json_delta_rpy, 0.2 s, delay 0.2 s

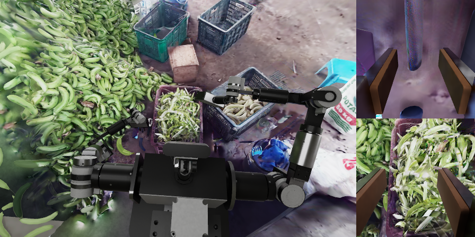R 497 -71 556, 50 46 -74, 3 -86 -51, 40. L 532 346 27, 0 -7 -100, 7 -100 7, 33. Camera -198 18 1527, 50 2 -87, 6 -100 1

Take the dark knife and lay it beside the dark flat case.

{"left": {"position": {"x": 2.3, "y": 0.0, "z": 37.9}}}
